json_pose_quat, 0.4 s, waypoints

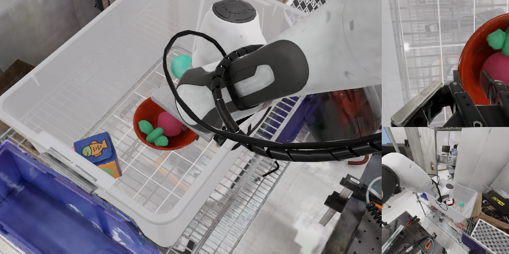R 689 -25 70, 15 10 -98, 99 0 15, 33. Camera 385 388 840, 34 -45 -83, -80 -60 0
{"arm": {"position": [0.689, -0.025, 0.070], "rotation": [0.018, 0.701, 0.707, 0.090], "gripper": 0.033}}

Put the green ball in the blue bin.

{"arm": {"position": [0.686, -0.027, 0.078], "rotation": [0.014, 0.702, 0.707, 0.088], "gripper": 0.032}}
